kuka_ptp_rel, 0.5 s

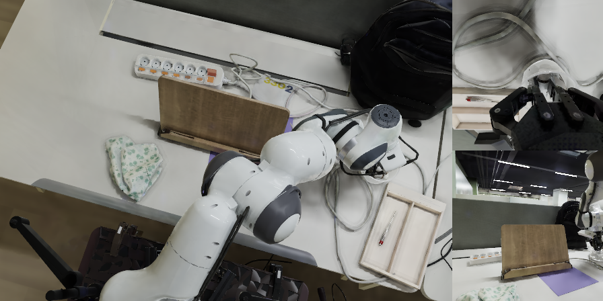R joints -18 57 -24 -83 11 143 59, 571 -484 61, -4 -25 -97, 99 -15 0, 23. Camera 119 -118 1322, 29 8 -96, 26 -97 0

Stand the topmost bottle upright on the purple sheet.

PTP_REL {A1 0.22, A2 0.18, A3 -0.19, A4 0.11, A5 -0.45, A6 -0.03, A7 0.77}
GRIP(0.2)
